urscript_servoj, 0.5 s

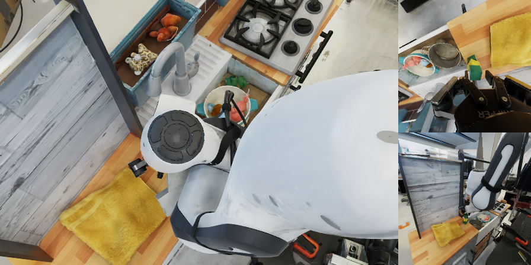R joints 33 54 -15 -112 8 177 37, 611 159 200, 27 -8 -96, 33 94 1, 49. Camera 401 295 948, 22 -28 -93, -79 -61 0
servoj([0.5726, 0.9420, -0.2585, -1.9588, 0.1320, 3.0972, 0.6433])
rq_move(116)

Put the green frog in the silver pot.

servoj([0.5114, 0.7478, -0.2597, -2.1395, 0.1949, 3.0787, 0.6563])
rq_move(115)
